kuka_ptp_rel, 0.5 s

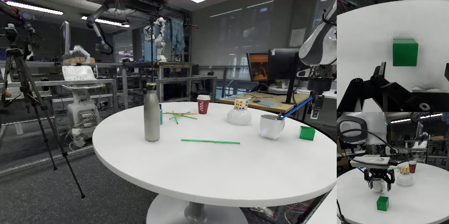R joints -5 3 -37 -149 6 150 -70, 325 -293 109, 0 1 -100, -41 91 1, 87. Camera 85 620 312, 81 -52 -26, -54 -84 1

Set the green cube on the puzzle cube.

PTP_REL {A1 -0.52, A2 0.03, A3 0.46, A4 0.07, A5 -0.01, A6 0.01, A7 -0.01}
GRIP(87.6)
